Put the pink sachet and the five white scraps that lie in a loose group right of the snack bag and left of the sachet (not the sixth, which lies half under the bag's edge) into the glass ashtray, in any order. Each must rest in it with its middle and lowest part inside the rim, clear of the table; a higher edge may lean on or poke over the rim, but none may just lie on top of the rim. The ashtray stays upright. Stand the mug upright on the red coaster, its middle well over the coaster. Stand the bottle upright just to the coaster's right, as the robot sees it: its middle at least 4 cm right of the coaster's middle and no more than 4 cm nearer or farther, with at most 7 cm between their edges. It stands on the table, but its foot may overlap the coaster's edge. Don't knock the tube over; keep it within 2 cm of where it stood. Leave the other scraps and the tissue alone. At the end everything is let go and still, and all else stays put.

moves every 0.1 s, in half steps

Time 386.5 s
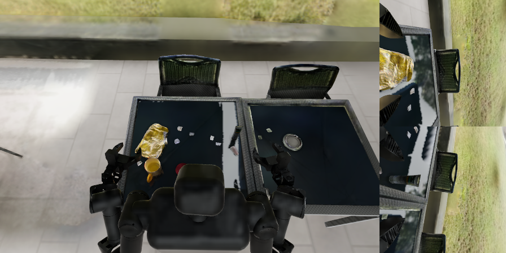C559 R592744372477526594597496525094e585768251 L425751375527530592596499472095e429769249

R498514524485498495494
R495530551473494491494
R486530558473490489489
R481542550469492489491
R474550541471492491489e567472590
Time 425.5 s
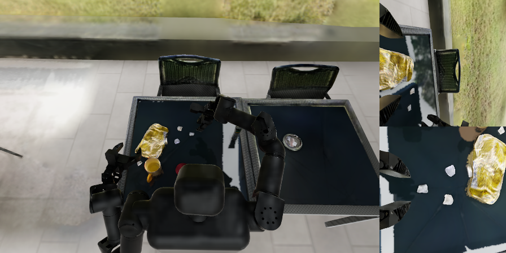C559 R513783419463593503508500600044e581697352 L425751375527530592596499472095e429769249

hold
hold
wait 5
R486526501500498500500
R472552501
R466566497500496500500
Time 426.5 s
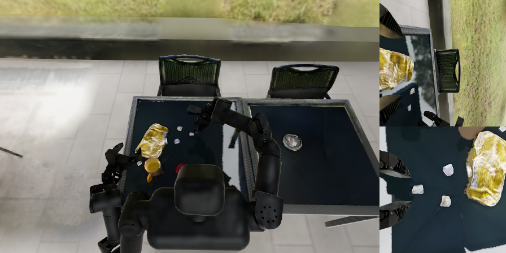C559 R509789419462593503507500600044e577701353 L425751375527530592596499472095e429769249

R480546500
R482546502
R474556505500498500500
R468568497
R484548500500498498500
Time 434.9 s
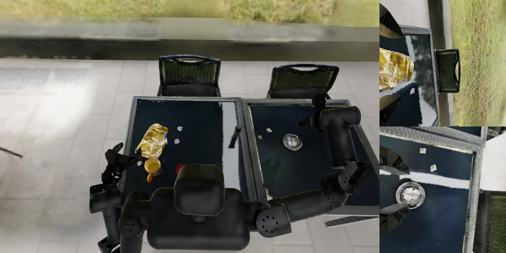C559 R654748406502590543599493510054e633691307 L425751375527530592596499472095e429769249

R364526643506456483500e453500595
R316550651507448485500e439514609
R262578647507440491500e423532614
R211604624508436499500e411552612
R321572559502462504500e444536562
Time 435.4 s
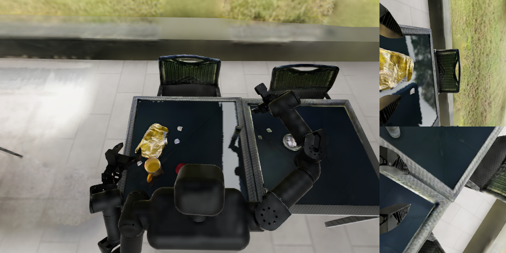C559 R598764441486587548582482555054e615697333 L425751375527530592596499472095e429769249

R304582534501462508500e437546555
R222602530506450516500e408572568
R271586503499460514500e431556549
R297576479500468516500e435558533
R241578464503460526500e415576533
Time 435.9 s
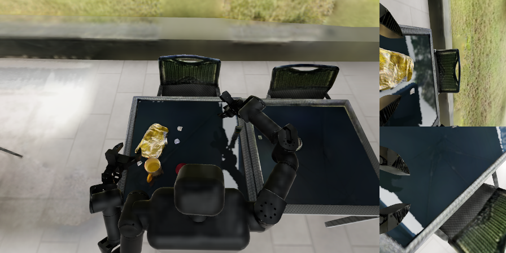C559 R541783444459581542560489580054e599710344 L425751375527530592596499472095e429769249

R290564451498466520500e432556523
R338546448498478518500e445550510
R322536446500476522500e434556507
R301538418496472524500e430558505
R395520452498486516500e462534500
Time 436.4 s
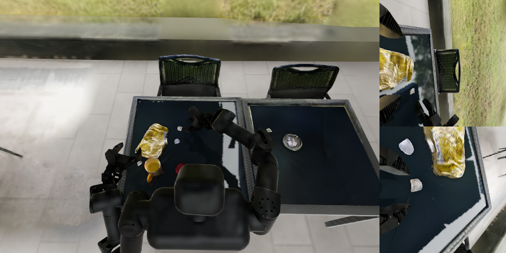C559 R492794428436572528539499592054e582724348 L425751375527530592596499472095e429769249

R469506487499496506500e488512499
hold
R502500504
hold
hold
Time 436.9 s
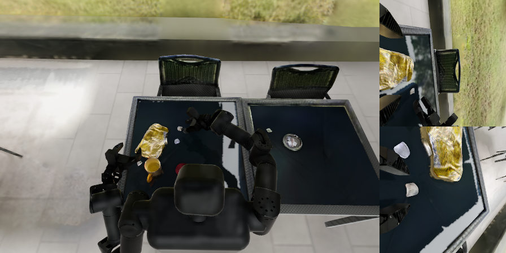C559 R490795428435571527538500592054e579725348 L425751375527530592596499472095e429769249

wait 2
R481524506
R463546514500496500500
R455558513498492500500
R481540512
R499528506
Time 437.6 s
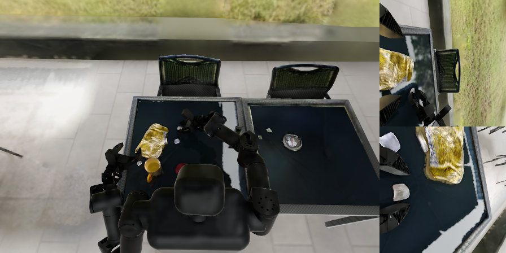C559 R482803430433570524535501594054e567729348 L425751375527530592596499472095e429769249

R503526506
R498520498500500498472
R502508498500500498472
R504502502500500498478
R506506501500502498491
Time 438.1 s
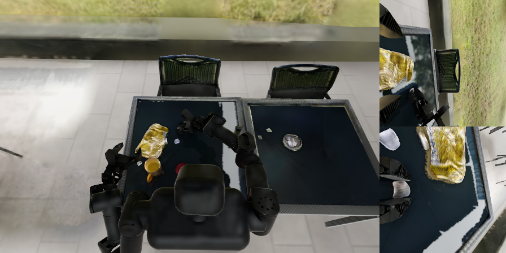C559 R481805431433570524535501594032e565730348 L425751375527530592596499472095e429769249

R508506501500502498494
R506506499500500498494
R506506499500500498494
R508488499500500498504
R510470499
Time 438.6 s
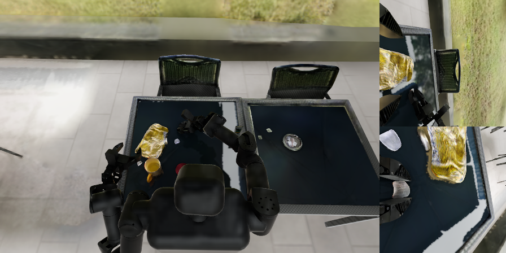C559 R483805430434571524535500594030e567729348 L425751375527530592596499472095e429769249

R525432493
R537398486
R545382487
R500500500500500500514
R500500500
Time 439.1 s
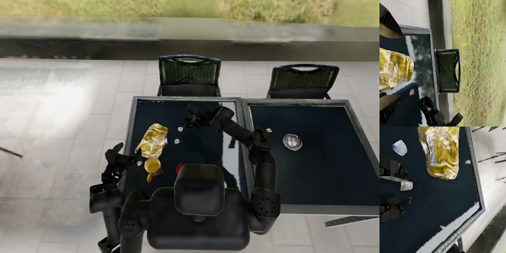C559 R490792428435572524536501593032e579722349 L425751375527530592596499472095e429769249

R506496479496498498496
R511470509504500502490
R492488503502500502491
R494494501
R494494499
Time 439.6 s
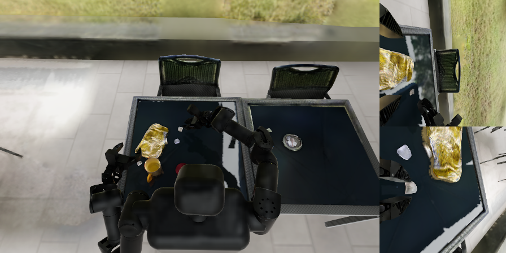C559 R492790428435572524536501593027e581722349 L425751375527530592596499472095e429769249

R494494499
R496496500
hold
hold
R502504498500498502527
R504510496500498502527
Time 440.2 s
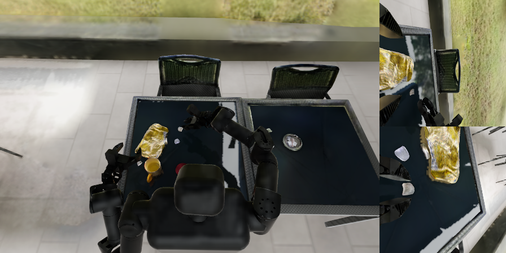C559 R491790428434571524535501594039e581722349 L425751375527530592596499472095e429769249

R507516493502498502521
R507516493502498502508
R507518493
R507516493
R506512495502498500500
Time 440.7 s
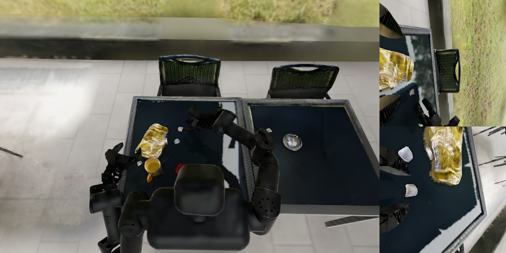C559 R492792426433570524534500594053e583724348 L425751375527530592596499472095e429769249

R504508498
R504506498
R504504498
R504504498
R504504500
R502504500
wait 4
R481522508
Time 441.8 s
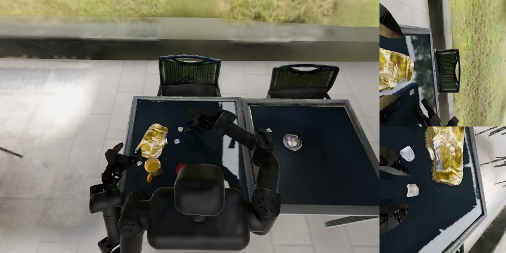C559 R492794427433570525534499594053e582725348 L425751375527530592596499472095e429769249

R463544514498500498500
R466540505
R477536510
R479542514
R482540504
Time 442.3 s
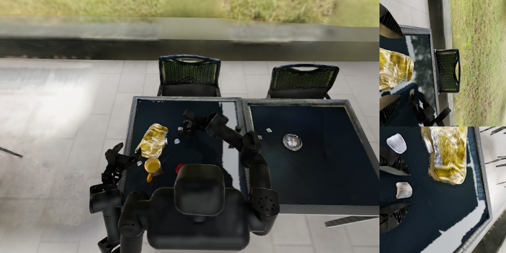C559 R484804429433570524533500594053e570729348 L425751375527530592596499472095e429769249

R494528503
R502512504498502500472
R500504498498502500472
R502504498500500498478
R506508499500500498491
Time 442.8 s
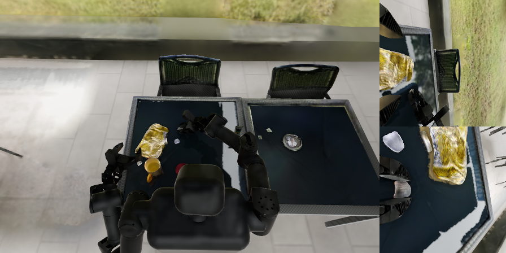C559 R483805429432570523533500594032e567730348 L425751375527530592596499472095e429769249

R506508499500502498494
R506508499498502498494
R506508497498500498494
R508490499498500498504
R510474497
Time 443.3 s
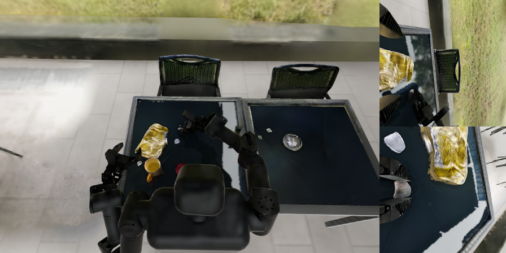C559 R484805429433571523533501594031e569729348 L425751375527530592596499472095e429769249

R527434493
R539398488
R547382489
R545386483
R500500500500500500514
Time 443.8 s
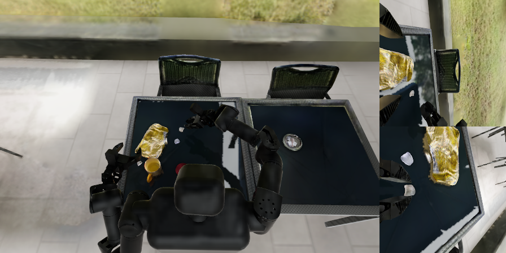C559 R494784427433571524534501594027e586719348 L425751375527530592596499472095e429769249

R500500500
R506498479496498498496
R513474507502500502490
R496492500500500502491
R496496500
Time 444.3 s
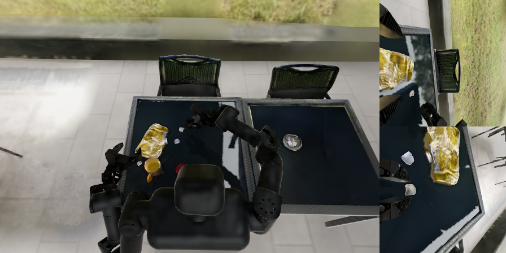C559 R495785426434571523534502594027e587719348 L425751375527530592596499472095e429769249

R496496500
R496496498
hold
hold
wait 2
R498508496502514500506
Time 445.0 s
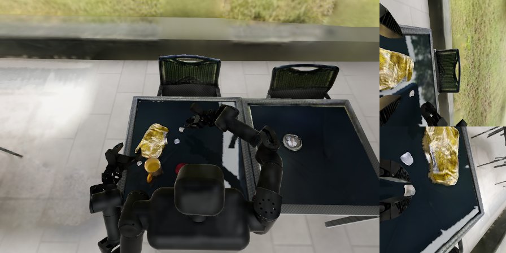C559 R495784426434571525536501593027e587720348 L425751375527530592596499472095e429769249

R495514492502528500506
R492520483498530500511
R490518485500530500509
R491518487500532502513
R490520485500532502509
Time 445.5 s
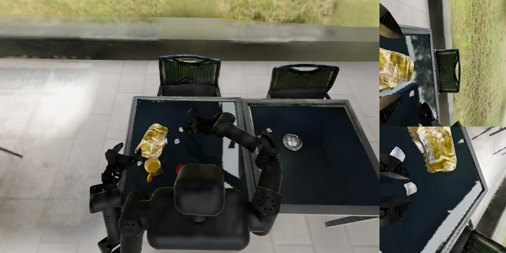C559 R494789424445571545563500578041e588728345 L425751375527530592596499472095e429769249

R492520485500528500512
R488514483498522502509
R491512489500518502506
R493508495500510500500
R493508493498510500508
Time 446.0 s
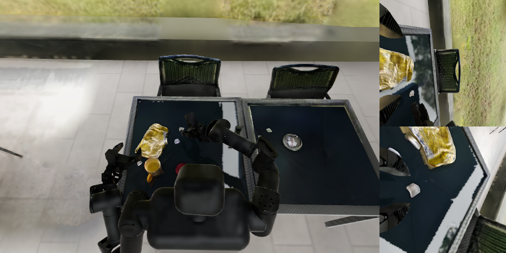C559 R492792422454571554576500565052e586735342 L425751375527530592596499472095e429769249

R498506496500516502508
R495512490500518502506
R493510491500514500500
R491506493
R496500498
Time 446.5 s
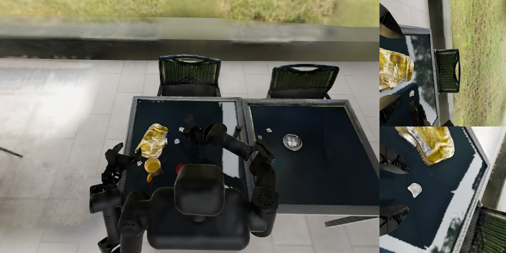C559 R492794421460571558582500557058e584739341 L425751375527530592596499472095e429769249

hold
hold
R488520517
R476542537500502500500
R481540530
R487538527
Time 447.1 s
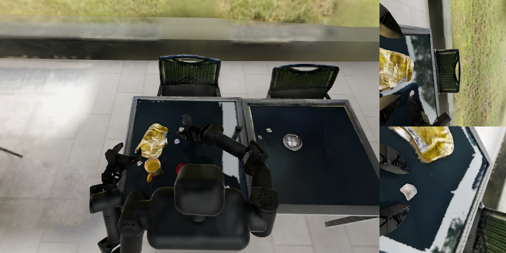C559 R487800426460570559583500556058e577740342 L425751375527530592596499472095e429769249

R485542534500502500500
R490538521
R499528508
R504516504500502498472
R502508500498500498472
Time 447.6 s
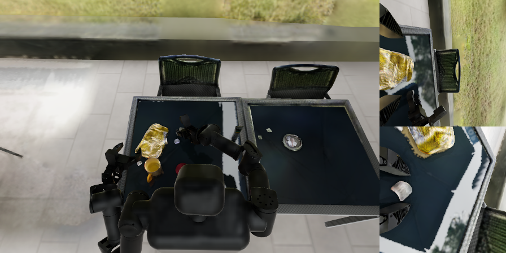C559 R485806430460570559583501555053e571740343 L425751375527530592596499472095e429769249

R502504500500500500478
R508508501500500498491
R508508499500500498494
R508508499500500498494
R508508497500500498494
R508492497498500498504
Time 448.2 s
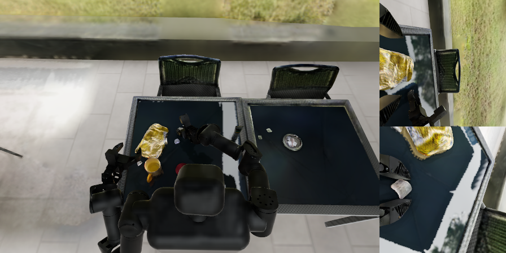C559 R485805430460570559583501555037e572740343 L425751375527530592596499472095e429769249

R508478495
R516442478
R522408464
R508428479504500504500e544480501
R494466497e515486505
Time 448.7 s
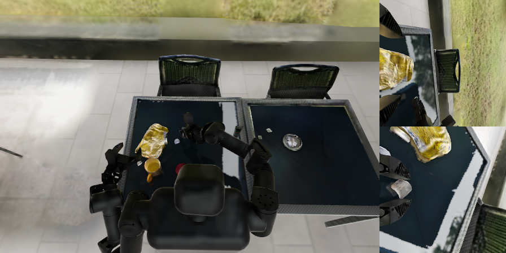C559 R490795424462571559584500555037e580737343 L425751375527530592596499472095e429769249

R492492499
R496492502
R496492502
R496492502
R496492502
R498494502
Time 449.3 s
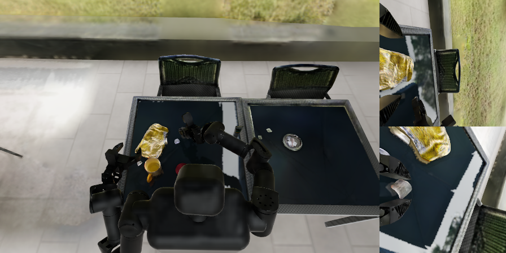C559 R489794424461571559584500555037e581737343 L425751375527530592596499472095e429769249

hold
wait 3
R527498487500504500500
R554498476498508500500
R567502469496508500500
R544502475
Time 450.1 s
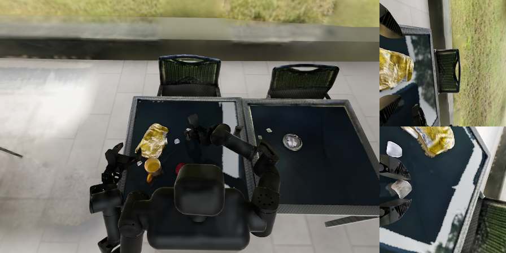C559 R499793420464571560586501551037e590738339 L425751375527530592596499472095e429769249

R542502476498506500500
R553500468498508498500
R565500467498508498500
R544500477498506500500
R542502478498506500500
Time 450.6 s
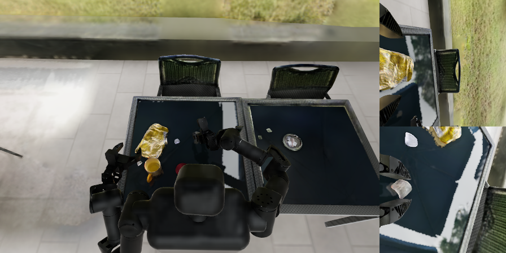C559 R512792414468572561589501545037e601738333 L425751375527530592596499472095e429769249

R553500470496508500500
R567502467496510500500
R544500477
R544502475498506498500
R555498470498508500500
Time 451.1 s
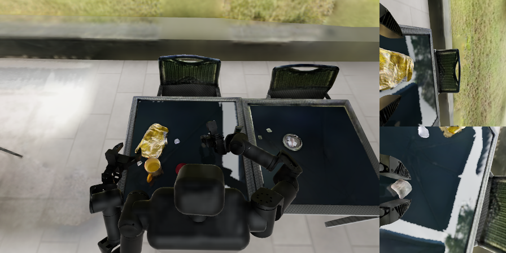C559 R526792408473574562592502538037e611737325 L425751375527530592596499472095e429769249

R565500467498508500500
R544502477498506498500
R542502478498506498500
R555500470496508500500
R569502467496510500500
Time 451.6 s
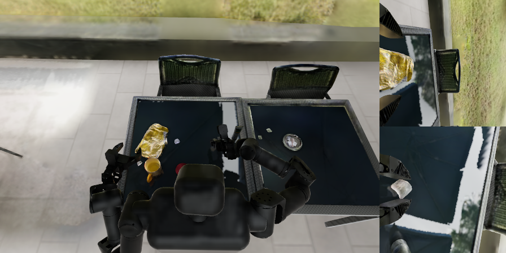C559 R541791401477575562595503531037e621733316 L425751375527530592596499472095e429769249

R544500477498506500500
R544502477498506498500
R556500474498508500500
R567502471496510500500
R544502477496506498500
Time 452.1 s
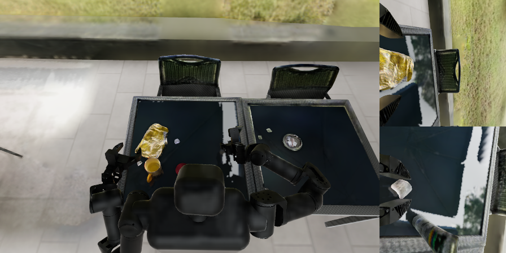C559 R555791395482576562597503524037e630726306 L425751375527530592596499472095e429769249

R544502481498506498500
R558502480498508500500
R574502480496510498500
R549502485498506500500
R547502491498506500500
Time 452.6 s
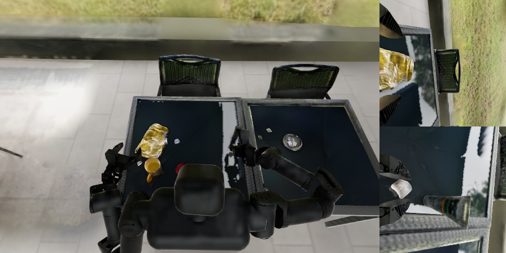C559 R568790392486577562598503518037e635719298 L425751375527530592596499472095e429769249

R561504488496508498500
R575502490498510498500
R552504493498508500500
R554506496496508498500
R562506498496508498500
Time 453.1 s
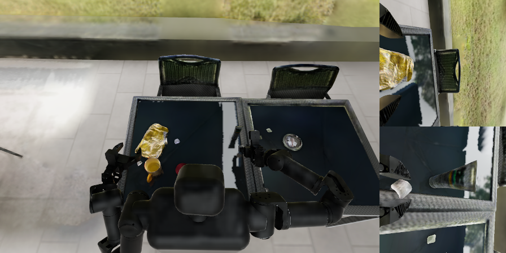C559 R584791390491579561599503511037e638711292 L425751375527530592596499472095e429769249

R579506502498510498500
R554506500498508500500
R557508502496508498500
R563508504496508500500
R577506510498512498500
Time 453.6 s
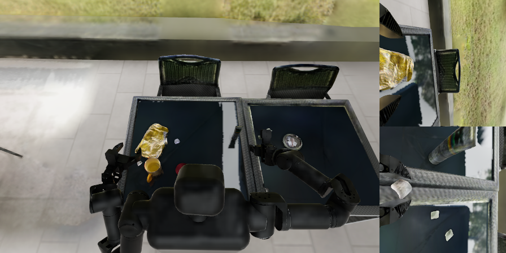C559 R600791391495580560600503504037e639706288 L425751375527530592596499472095e429769249

R555504506498508498500
R553504507498506498500
R564504512498508498500
R578504514496512498500
R553504511498508500500
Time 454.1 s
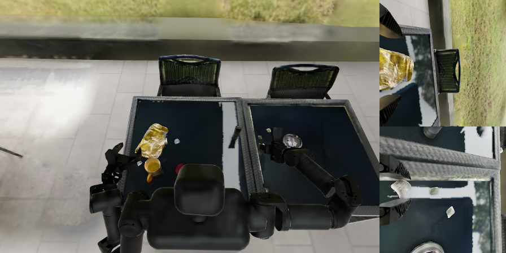C559 R615792393500582558600503496037e639705287 L425751375527530592596499472095e429769249

R554502513500508500500
R564504512498508498500
R576504512496510498500
R551502511498506500500
R554502513500508498500
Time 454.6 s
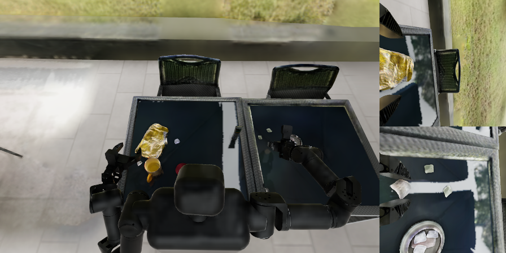C559 R630793396504583556599502489037e639705288 L425751375527530592596499472095e429769249

R562504514498508498500
R572502515498510500500
R552500513498508500500
R551502511498508498500
R562504514498508500500
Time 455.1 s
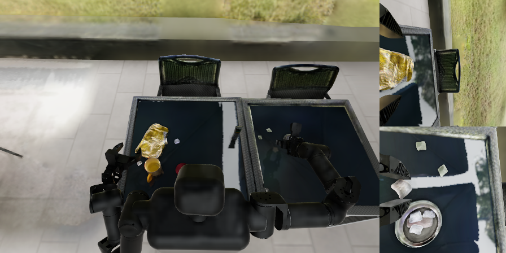C559 R645794399508584554598501483037e638708291 L425751375527530592596499472095e429769249

R572504513498510500500
R553502511500508500500
R541500510500506500500
R539502508498506500500
R537502508
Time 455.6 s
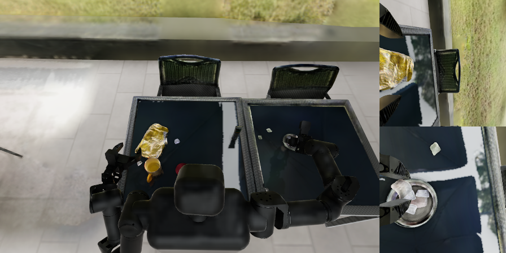C559 R658794401512584552597501477037e637711295 L425751375527530592596499472095e429769249

R529502507498504500500
R525502506
R517500506500502500500
R516500502
R512502503500502500500
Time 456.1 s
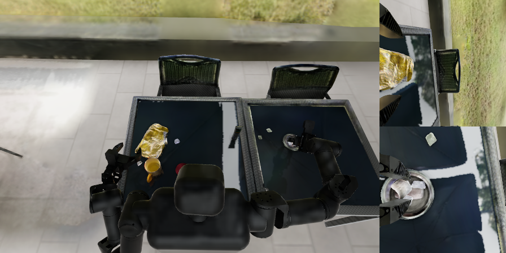C559 R663794403513585552597501475037e636712298 L425751375527530592596499472095e429769249

R512502503
R512502503498502500500
R512502501
R506500501
hold
